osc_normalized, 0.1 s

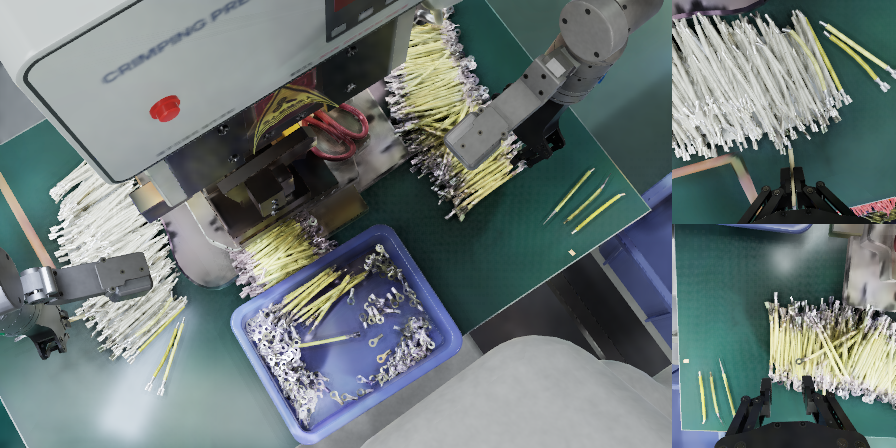R 290 -277 98, -3 25 -97, 99 10 0, 29. L 418 246 45, 0 -4 -100, -96 27 -1, 4. Camera 138 61 1070, 19 -13 -97, -57 -82 0

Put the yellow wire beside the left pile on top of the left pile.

[0.000, 0.000, 0.000, 0.000, 0.000, 0.000, 0.18, -0.029, -0.085, -0.004, -0.005, 0.002, -0.057, 1.00]
